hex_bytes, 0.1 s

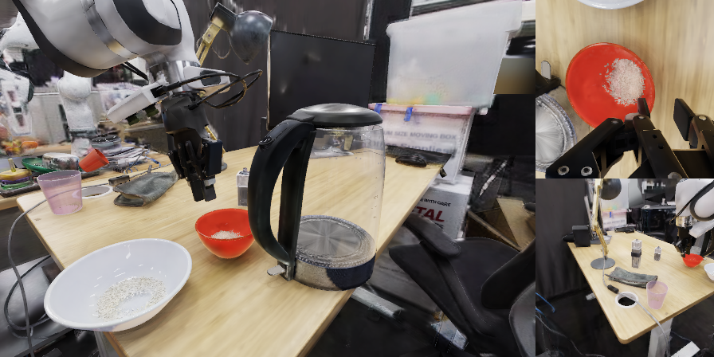R -111 181 436, 22 96 -18, -74 28 61, 30. Camera 268, 1 32 95, 100 -2 0

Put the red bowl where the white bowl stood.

804800869800800800A82
